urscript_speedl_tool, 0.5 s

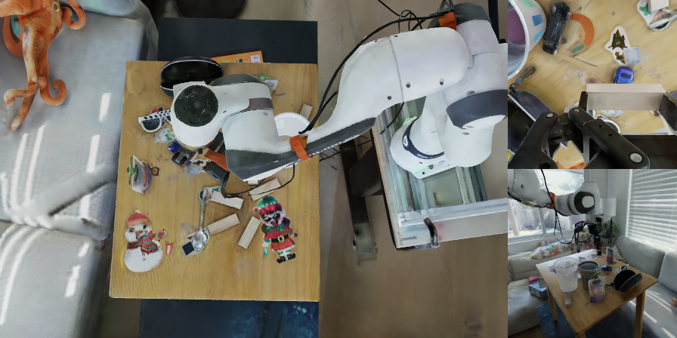R -126 1101 284, -11 99 8, -56 0 -83, 75. Camera 1235, 0 98 20, 100 0 0

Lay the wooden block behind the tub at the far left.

speedl(in_tool([0.047, 0.126, 0.050, 0.09, -0.03, 0.44]), a=5)
rq_move(151)
